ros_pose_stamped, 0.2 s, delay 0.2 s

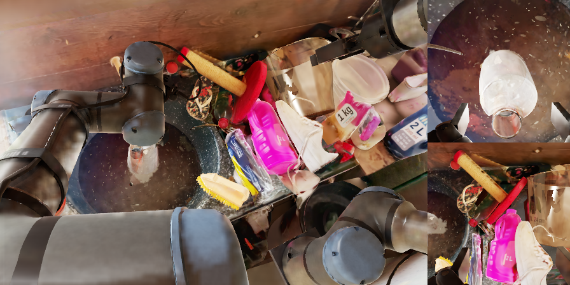R 371 -361 575, 45 -2 -89, -1 -100 2, 88. L 496 -9 224, -1 0 -100, -85 -53 1, 87. Camera 105 131 982, 35 -37 -86, -42 -88 21
right_pose: {position: {x: 0.3712, y: -0.3606, z: 0.5750}, orientation: {x: 0.973, y: -0.002, z: 0.232, w: 0.009}}
right_gripper: {position: 0.0876}
left_pose: {position: {x: 0.4958, y: -0.0094, z: 0.2237}, orientation: {x: 0.875, y: -0.483, z: -0.003, w: 0.002}}
left_gripper: {position: 0.0867}

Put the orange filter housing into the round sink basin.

left_pose: {position: {x: 0.4965, y: -0.0084, z: 0.2354}, orientation: {x: 0.876, y: -0.482, z: -0.001, w: 0.002}}
left_gripper: {position: 0.0876}
